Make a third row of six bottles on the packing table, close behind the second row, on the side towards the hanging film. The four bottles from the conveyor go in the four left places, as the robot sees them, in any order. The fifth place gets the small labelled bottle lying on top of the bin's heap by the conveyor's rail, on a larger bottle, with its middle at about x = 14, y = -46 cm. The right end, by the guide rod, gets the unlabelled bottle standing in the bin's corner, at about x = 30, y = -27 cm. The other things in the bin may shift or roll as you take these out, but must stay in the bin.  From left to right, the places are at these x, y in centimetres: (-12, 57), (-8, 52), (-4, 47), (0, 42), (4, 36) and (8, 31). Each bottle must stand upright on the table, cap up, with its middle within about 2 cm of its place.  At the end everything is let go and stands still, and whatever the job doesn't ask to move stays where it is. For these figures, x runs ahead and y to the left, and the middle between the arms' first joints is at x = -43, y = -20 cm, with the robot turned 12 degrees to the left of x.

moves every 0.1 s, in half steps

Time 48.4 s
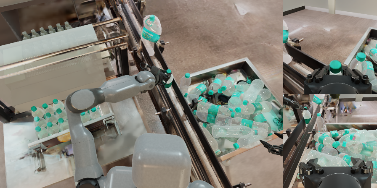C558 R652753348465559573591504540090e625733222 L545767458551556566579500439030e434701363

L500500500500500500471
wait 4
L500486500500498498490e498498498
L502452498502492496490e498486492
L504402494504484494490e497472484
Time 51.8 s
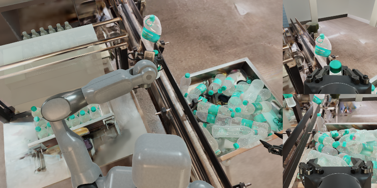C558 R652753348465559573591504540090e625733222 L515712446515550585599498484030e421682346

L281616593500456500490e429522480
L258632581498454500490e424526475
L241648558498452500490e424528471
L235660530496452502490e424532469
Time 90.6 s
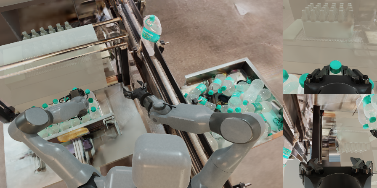C558 R483748420453540579414498449089e586665320 L394798445464558573589500545030e394691333

hold
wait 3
L505506490
L511508479
L512512471
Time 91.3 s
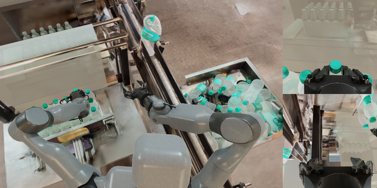C558 R483748420453540579414498449089e586665320 L395799443463558573589500545030e394691333

L510508471e481510485
L510508471e479512485
L514508473
L513502483
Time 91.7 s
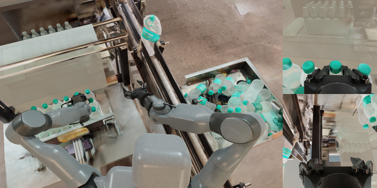C558 R483748420453540579414498449089e586665320 L397801438463558573589500545030e391692331

L505508486
L503514486
L503514490500500502518
L500510492498500500518
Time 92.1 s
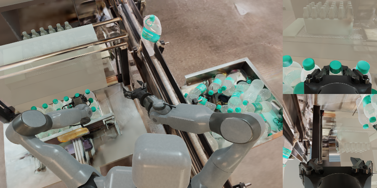C558 R483748420453540579414498449089e586665320 L398802437463557574589500545036e391693331

L500510494498500500516e492508496
L500508494498500500505
L500510492
L500512492
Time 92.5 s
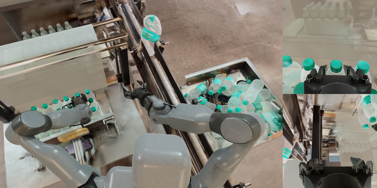C558 R483748420453540579414498449089e586665320 L398802437463556574589500545046e391693331

L500510494
L503496490498500500514
L507484484500500500514
L507474484500500500510
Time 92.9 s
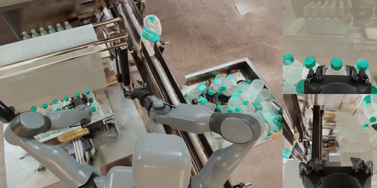C558 R483748420453540579414498449089e586665320 L399801435463557573589501545058e390692330

L507474484
L507472486
L507474484
L507476484
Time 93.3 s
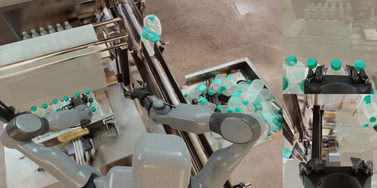C558 R483748420453540579414498449089e586665320 L400796432463557573590501545060e390689325

L505476484
L503484490
L500494496
Le492508494
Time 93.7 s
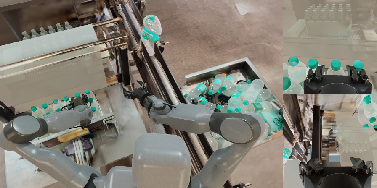C558 R483748420453540579414498449089e586665320 L401793430463557573589501545060e389688323

Le492508494
hold
hold
hold
L504486496500498498500e491502487
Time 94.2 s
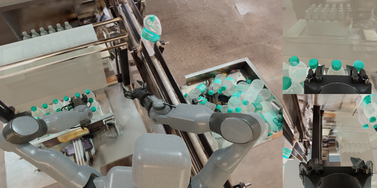C558 R483748420453540579414498449089e586665320 L401793429463558573589501545060e388689321

L509452485498496496500e473504456
L518408473498496496500e455510423
L526374464e446522403
L530362460504504498500e448534403
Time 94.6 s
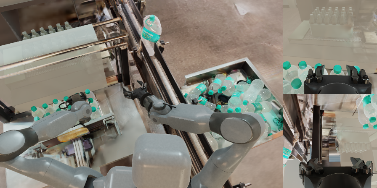C558 R483748420453540579414498449089e586665320 L403779424461560570588502547060e381691309

L526376462506506500500e457538418
L517414475506504502500e473530452
L509464489e489514483
L504492498
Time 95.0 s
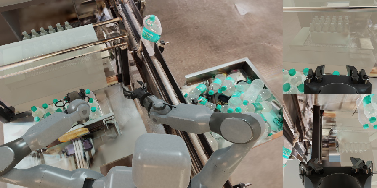C558 R483748420453540579414498449089e586665320 L406761418463558573589501545060e375696298

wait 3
L496500502e498502498
L482500507502500500500e498500492
L463502514504500500500e497500484
L441506520504498500500e497500478
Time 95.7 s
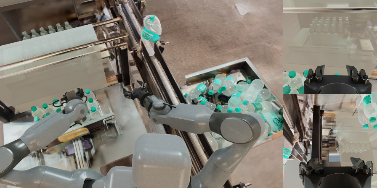C558 R483748420453540579414498449089e586665320 L402761420464557574590500544060e375696296

L423508521506498500500e496500474
L407512520506498502500e496502466
L395520512e496504464
L384526505502498502500e496506460
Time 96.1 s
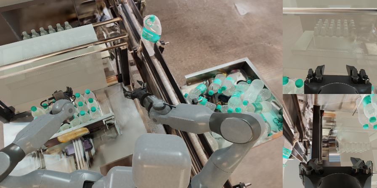C558 R483748420453540579414498449089e586665320 L387764424463554576590499544060e374696291

L376532496e495508458
L375544482500500500500e495510456
L376550471e495512456
L381558461496500500500e496514460
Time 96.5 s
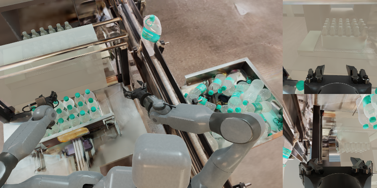C558 R483748420453540579414498449089e586665320 L364771421464553577590499543060e373698282

L393564452494502500500e496516464
L403566446492502498500e496516466
L417566445492502496500e496516470
L431560448492502496500e497516476
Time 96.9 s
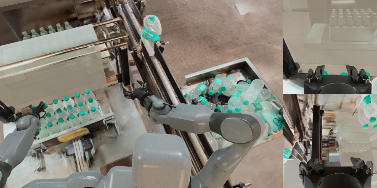C558 R483748420453540579414498449089e586665320 L344786411468558575592500540060e372702275

L447554451492502498500e497514480
L462540462494502498500e499510484
L479526477e500506492
L489510491e500502496
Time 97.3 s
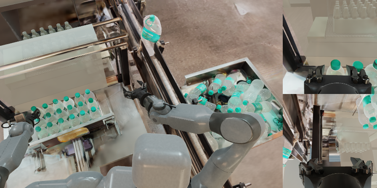C558 R483748420453540579414498449089e586665320 L338793404469561573592500539060e372703272

L498502498
hold
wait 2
L496510508
L493518514
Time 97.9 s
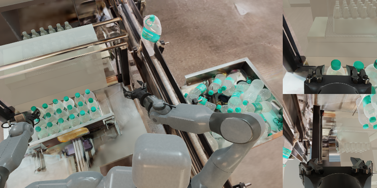C558 R483748420453540579414498449089e586665320 L337794405469561573592500538060e371705273

L493522518
L491522519
L491522519
L489522519
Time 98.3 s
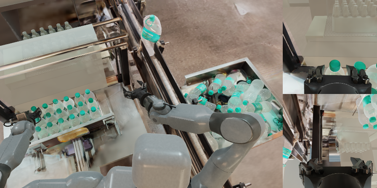C558 R483748420453540579414498449089e586665320 L336798409470561574592500538060e369710277

L489520517
L489522517500498500488
L491522517498500500488
L494514508498500500460
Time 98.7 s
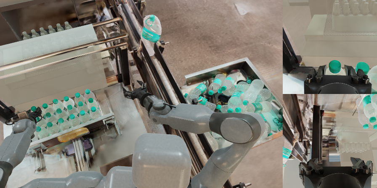C558 R483748420453540579414498449089e586665320 L335802412470561573592500538050e367714279

L494502502500500500460
L498500500500500500461
L498500498500500500472
L498500498500500500472
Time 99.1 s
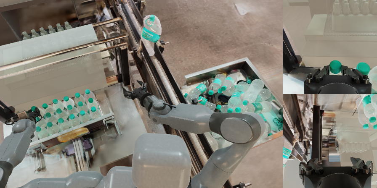C558 R483748420453540579414498449089e586665320 L335802413470561573592500538030e367714280

L498500500500500500472
L500494496
L504488494
L505488488
L507490488
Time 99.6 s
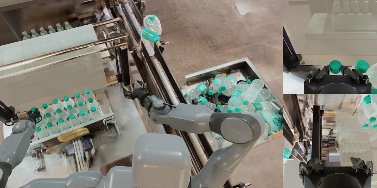C558 R483748420453540579414498449089e586665320 L336802410470562573592500538030e368713279

L504498494
L500506502
L500504502502498502532
L500504500500498502531
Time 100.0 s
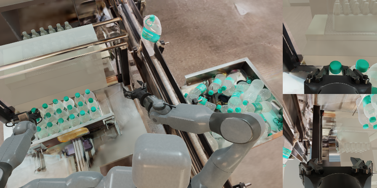C558 R483748420453540579414498449089e586665320 L336802410469561573592500539032e368712279

L502504500500500500527
L502502500500502500509
hold
hold
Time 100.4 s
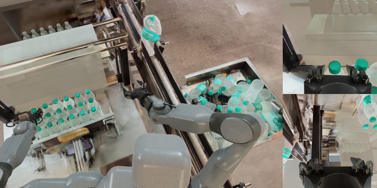C558 R483748420453540579414498449089e586665320 L336803410469561573592500538059e368712278

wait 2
L502490494
L505480488
L507474486
L511476485
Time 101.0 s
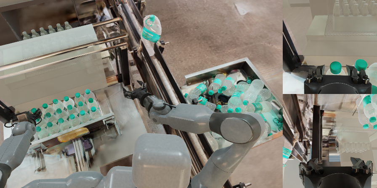C558 R483748420453540579414498449089e586665320 L336799408469561573592501539059e369709276

L511478483
L511478483
L511478485
L511476485
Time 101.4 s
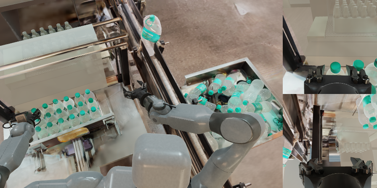C558 R483748420453540579414498449089e586665320 L338794405469560573592501539059e371704273

L508486492
L504496498
L504502500
L504502500
L504502500
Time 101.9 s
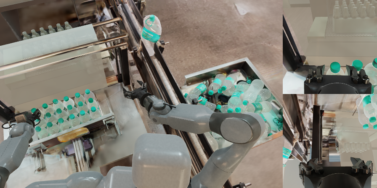C558 R483748420453540579414498449089e586665320 L338793404469561573592501538059e372702271

hold
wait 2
L504454492e511482479
L514360465e542448427
L522288437e571430381
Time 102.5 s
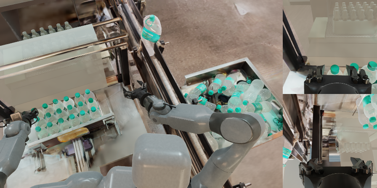C558 R483748420453540579414498449089e586665320 L340777398469562572592500539059e376697265

L526320438504500504500e566450394
L520422469e531482450
L512488495
L504502502
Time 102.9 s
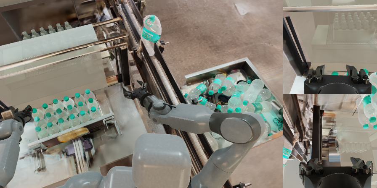C558 R483748420453540579414498449089e586665320 L343760392469561573592501539059e384692253

hold
hold
hold
hold
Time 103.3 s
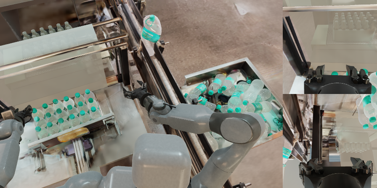C558 R483748420453540579414498449089e586665320 L343760392469561573592501538059e384692253

hold
hold
hold
hold
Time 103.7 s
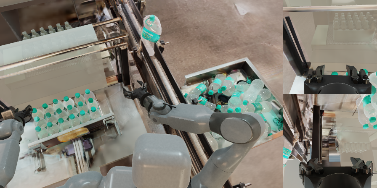C558 R483748420453540579414498449089e586665320 L343760392469561573592501538059e384692253

hold
hold
hold
hold
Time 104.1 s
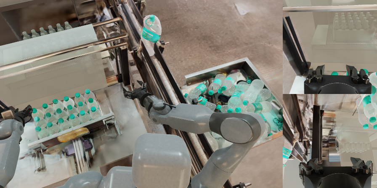C558 R483748420453540579414498449089e586665320 L343760392469561573592501539059e384692253

done
